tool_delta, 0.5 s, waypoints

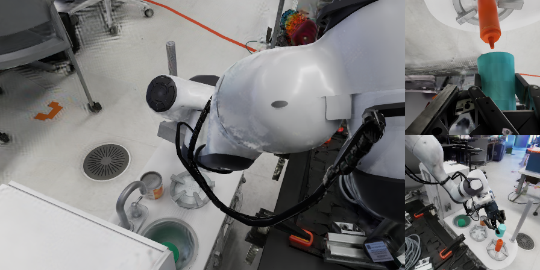R 25 622 635, 30 74 60, -89 -2 46, 43. Camera 813, 0 75 66, 100 0 0

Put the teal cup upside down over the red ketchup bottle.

R509507534500486496460
